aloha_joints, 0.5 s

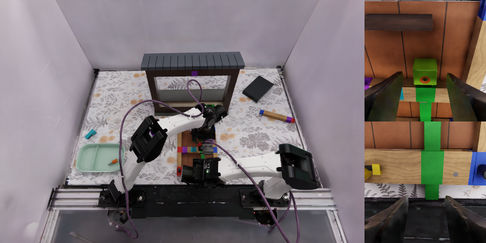R joints 83 88 54 -50 29 82, 83 -46 52, 49 2 -87, 0 -100 -3, 45. L joints -55 128 105 -60 -12 -54, 262 -51 38, 23 2 -97, 0 -100 -2, 54. Camera -179 23 949, 51 2 -86, 0 -100 -2
[-0.960, 2.237, 1.838, -1.046, -0.206, -0.940, 0.58, 1.453, 1.541, 0.937, -0.867, 0.501, 1.437, 0.48]

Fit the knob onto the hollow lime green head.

[-0.967, 2.215, 1.919, -1.139, -0.204, -0.944, 0.58, 1.475, 1.520, 0.967, -0.947, 0.504, 1.455, 0.49]
